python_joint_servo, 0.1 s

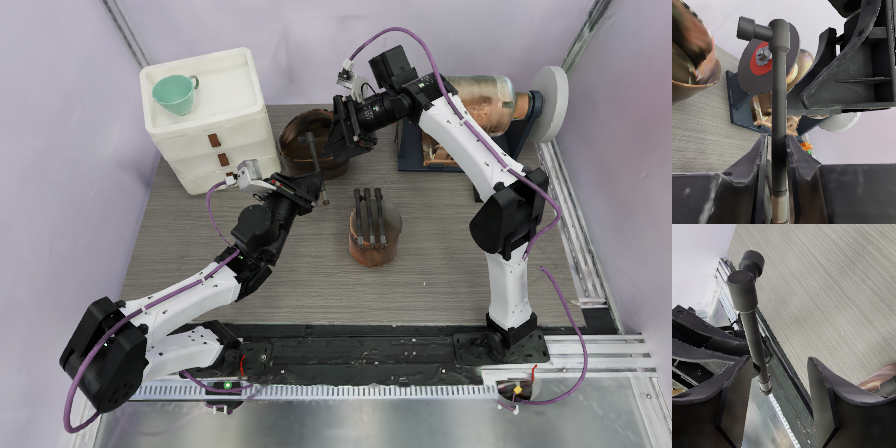R joints 29 119 125 -55 -45 22, 356 43 271, 6 84 -54, 44 -51 -74, 42. L joints -41 63 28 40 -22 -49, 309 82 258, 94 -34 8, -27 -57 77, 11. Camera -175 30 909, 49 2 -87, -4 -100 -4
right.servo_j([0.512, 2.069, 2.177, -0.967, -0.780, 0.387])
right.gripper.move(0.042)
left.servo_j([-0.719, 1.106, 0.496, 0.692, -0.382, -0.850])
left.gripper.move(0.011)

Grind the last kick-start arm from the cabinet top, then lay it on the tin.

right.servo_j([0.541, 1.971, 2.006, -0.766, -0.779, 0.445])
left.gripper.move(0.000)
